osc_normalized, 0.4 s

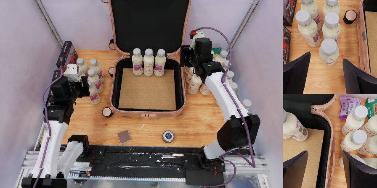R 442 -187 286, 86 17 -48, 19 -98 0, 59. L 264 322 247, 92 5 -39, 5 -100 -1, 57. Camera -189 -25 961, 51 6 -86, 10 -100 -2

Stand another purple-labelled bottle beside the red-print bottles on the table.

[0.232, 0.461, -0.032, -0.003, 0.001, 0.200, -0.34, 0.000, 0.000, 0.000, 0.000, 0.000, 0.000, -0.30]
